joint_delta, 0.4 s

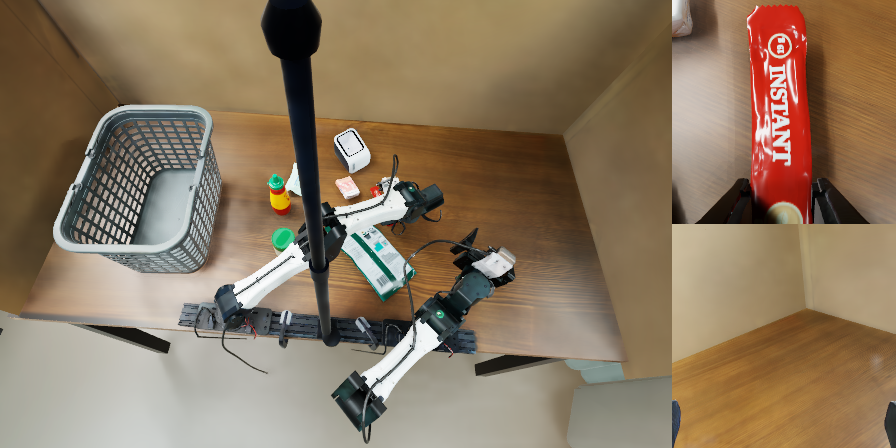R joints -44 2 1 0 -13 11, 201 -395 195, 85 -52 -3, -52 -83 -18, 102. L joints -57 156 144 -71 -34 -77, 374 -151 31, 52 21 -83, 38 -93 0, 25. Camera -194 -28 988, 47 3 -88, 9 -100 2

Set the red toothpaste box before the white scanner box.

R500500500500500500501 L501522510498467497495
